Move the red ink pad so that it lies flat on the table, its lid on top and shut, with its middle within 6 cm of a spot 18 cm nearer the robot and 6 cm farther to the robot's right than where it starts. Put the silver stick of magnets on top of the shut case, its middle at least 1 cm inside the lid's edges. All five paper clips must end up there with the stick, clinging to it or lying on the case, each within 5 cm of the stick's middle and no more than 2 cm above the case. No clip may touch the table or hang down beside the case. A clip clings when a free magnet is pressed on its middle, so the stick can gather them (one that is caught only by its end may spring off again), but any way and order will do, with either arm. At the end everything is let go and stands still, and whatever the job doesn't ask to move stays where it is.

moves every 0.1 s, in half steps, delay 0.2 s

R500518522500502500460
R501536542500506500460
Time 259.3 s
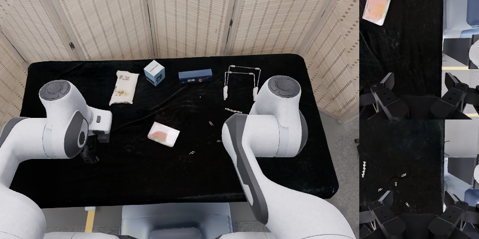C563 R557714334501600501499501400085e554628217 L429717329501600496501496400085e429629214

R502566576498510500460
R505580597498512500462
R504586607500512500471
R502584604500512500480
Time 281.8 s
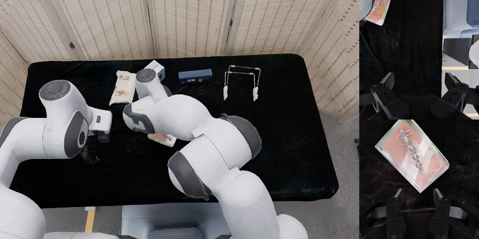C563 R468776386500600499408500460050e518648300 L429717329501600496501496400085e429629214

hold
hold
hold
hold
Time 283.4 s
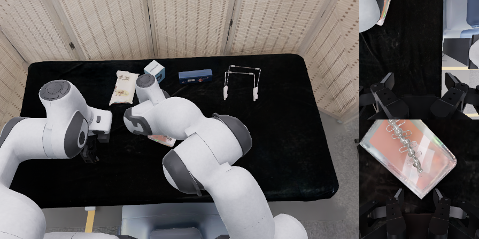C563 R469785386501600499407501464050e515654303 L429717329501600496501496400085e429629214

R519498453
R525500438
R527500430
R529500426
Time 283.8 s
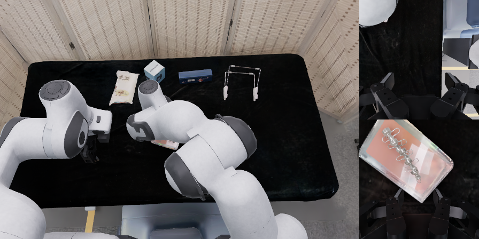C563 R473785376501600499407501464050e517648298 L429717329501600496501496400085e429629214

R531498426
R531498428
R531498430
R529498430
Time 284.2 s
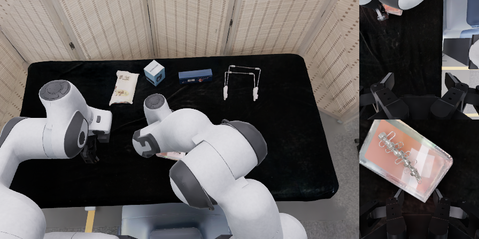C563 R479785361501600499407500464050e521641292 L429717329501600496501496400085e429629214

R531498430
R529498434
R526500440
R519500453
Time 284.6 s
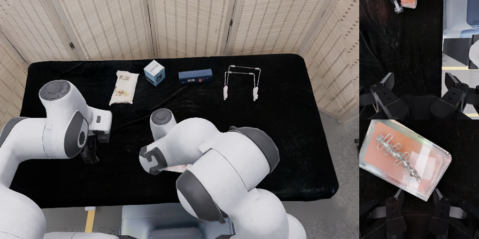C563 R485785347501600499407500464050e524636286 L429717329501600496501496400085e429629214

R515498465
R502488494
R495480518
R492456522
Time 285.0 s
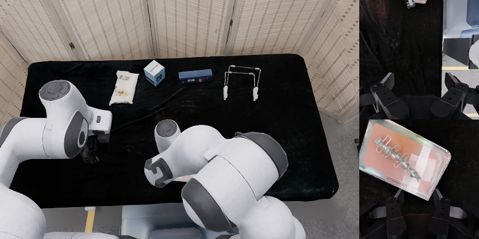C563 R488785340501600499407500464050e526633282 L429717329501600496501496400085e429629214

R497436508
R500418498
R502418498
R502440500
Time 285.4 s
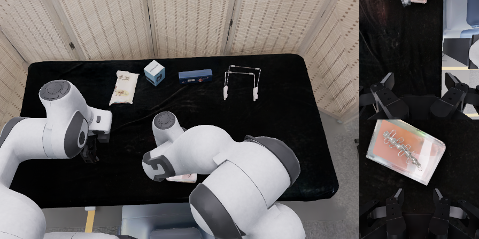C563 R486772343500600499407500464050e532629277 L429717329501600496501496400085e429629214

R502456500
R500482500
R500494500
hold
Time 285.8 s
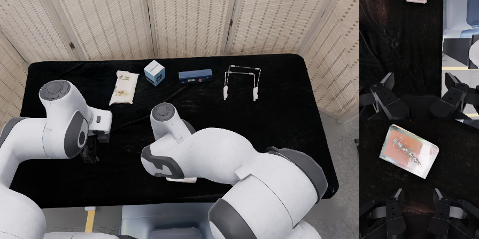C563 R486763343500600499407500464050e538625271 L429717329501600496501496400085e429629214

hold
hold
hold
hold
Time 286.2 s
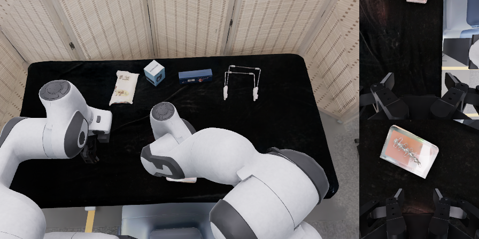C563 R486762343501600499407500464050e538625270 L429717329501600496501496400085e429629214

hold
hold
hold
hold
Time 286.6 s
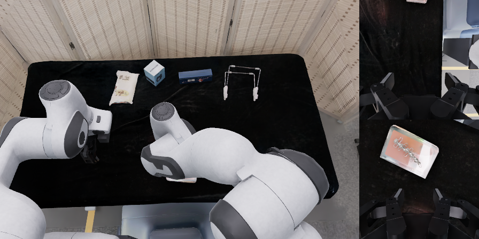C563 R486763343501600499407500464050e538625270 L429717329501600496501496400085e429629214

hold
hold
hold
hold
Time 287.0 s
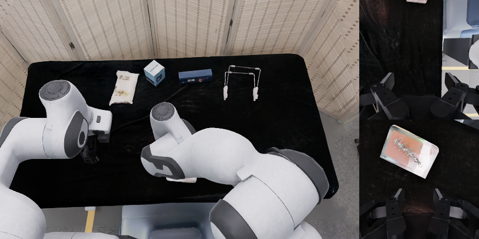C563 R486763343501600499407500464050e538625270 L429717329501600496501496400085e429629214

done
